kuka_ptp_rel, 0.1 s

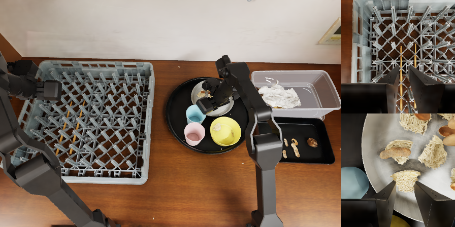R joints 9 142 127 -75 -13 -23, 466 -131 26, -4 21 -98, 52 -83 -20, 24. L joints 32 127 132 -76 12 33, 434 477 200, 38 0 -92, -3 -100 -1, 13. Camera 56 40 805, 44 0 -90, 0 -100 -1

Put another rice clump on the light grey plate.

R: PTP_REL {A1 -0.18, A2 0.02, A3 0.03, A4 0.04, A5 -0.16, A6 0.06}
R: GRIP(20.6)
L: GRIP(13.5)
